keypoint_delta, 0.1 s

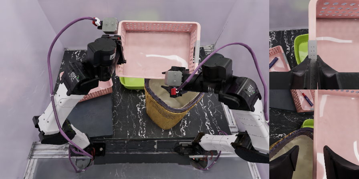R 100 510 344, -86 38 35, 5 -61 79, 46. L -66 455 460, 19 19 97, 98 -11 -17, 10. Camera 951, -2 86 51, 100 2 0

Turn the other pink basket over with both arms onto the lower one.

R499502504497494506498499497 L500500500490501502510499498
